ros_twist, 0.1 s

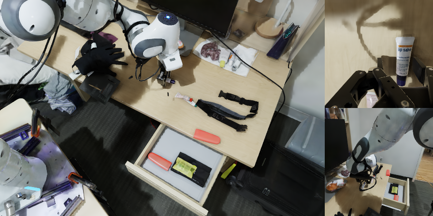R 649 6 23, -3 -1 -100, 92 40 -4, 50. Camera 231 -433 931, 30 34 -89, 74 -67 0

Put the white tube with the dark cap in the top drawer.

twist: {linear: {x: 0.002, y: 0.000, z: -0.003}, angular: {x: 0.02, y: -0.01, z: 0.00}}
gripper: {position: 0.046}
